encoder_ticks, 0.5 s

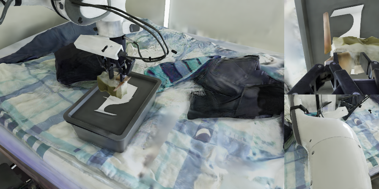R joints -2 4 -7 -99 3 104 -22, 584 -88 259, 1 3 -100, -18 98 2, 41. Camera 194 -504 657, 60 47 -65, 62 -79 0
2024,2093,1963,927,2077,3227,1798,41

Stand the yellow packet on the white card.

2023,2134,1961,927,2067,3269,1789,1
